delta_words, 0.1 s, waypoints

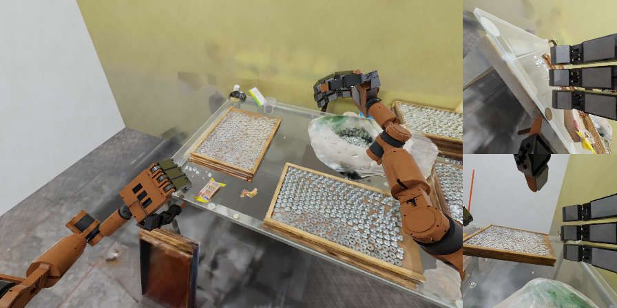R 343 379 776, -97 24 -9, -13 -77 -63, 58, tips -133 -48 136, -158 -114 133, -135 -143 131, -112 -169 117. L -176 644 491, 25 81 53, 13 -57 81, 28, tips -135 63 125, -126 98 121, -100 123 122, -75 146 111. Base. Camera 649, 0 67 74, 100 0 0

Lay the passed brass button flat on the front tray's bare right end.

R down 1 cw 1 close 1t500500500i501501500m500500500r501501500 L up 1 away 1 tipaway 0 close 2t500501499i500500501m499501500r501499499 B500500500
